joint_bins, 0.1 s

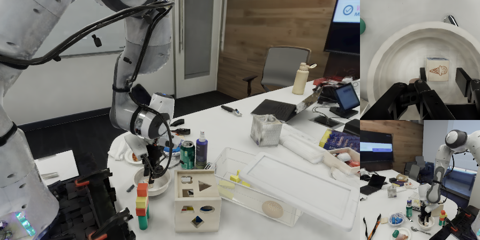R joints -8 44 16 -136 -31 164 35, 373 135 50, -22 4 -97, -1 100 5, 45. Camera 131 -511 636, 46 77 -44, 86 -52 -1

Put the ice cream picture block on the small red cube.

129 129 127 128 127 130 129 131
